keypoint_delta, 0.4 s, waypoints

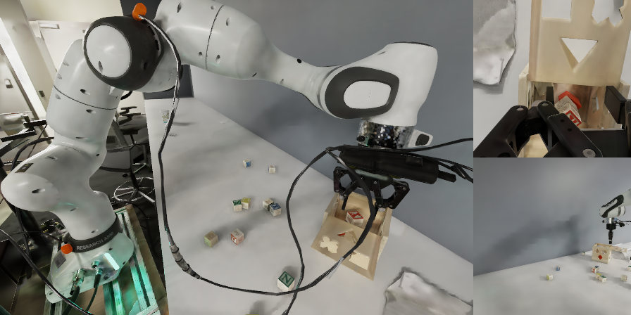R 283 331 357, -4 100 -5, -83 0 56, 56. Camera 513, -2 45 89, 100 4 0

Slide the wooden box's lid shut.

R489506488497499489497500505
